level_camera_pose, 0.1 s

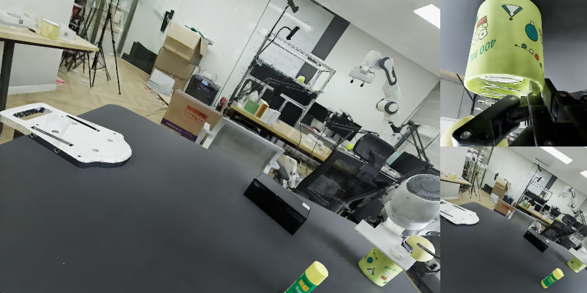R 727 260 523, 60 71 37, -58 6 81, 8. Camera 355, 19 35 92, 88 -47 0
R682565381560571537442506581008

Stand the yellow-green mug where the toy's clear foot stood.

R682564381560570538442507581000
